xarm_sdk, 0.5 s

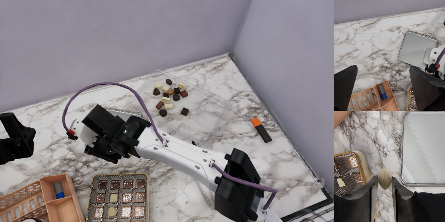R 412 88 113, 30 52 -80, 86 -51 -1, 21. L 434 251 336, 89 -18 -42, -19 -98 1, 87. Camera 122 -9 765, 50 -18 -85, -33 -94 0
right.set_servo_cartesian([412.0, 88.1, 113.3, -179.3, -37.2, 58.7])
right.set_gripper_position(208)
left.set_servo_cartesian([434.2, 251.4, 335.5, 179.2, -65.1, -10.3])
left.set_gripper_position(850)

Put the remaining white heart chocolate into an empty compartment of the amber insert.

right.set_servo_cartesian([352.1, 127.8, 126.0, -180.2, -37.3, 64.5])
right.set_gripper_position(74)
left.set_servo_cartesian([434.2, 251.4, 335.5, 178.9, -65.1, -10.1])
